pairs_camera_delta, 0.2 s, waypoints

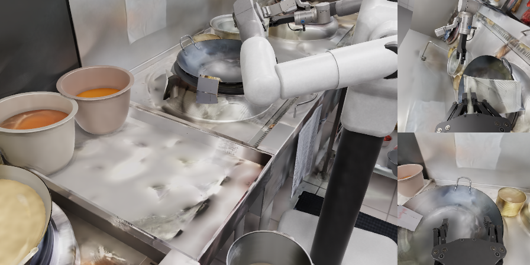R 287 -489 1654, -94 7 33, 25 -53 81, 70. L 225 -399 1322, 32 -23 92, 35 93 11, 9. Camera 875, 0 -83 -56

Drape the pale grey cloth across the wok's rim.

R: position x=+0 y=+0 z=+0 grip=+1 | L: position x=-1 y=-16 z=+25 rotation rx=+1.0 ry=+2.6 rz=+2.3 grip=-9
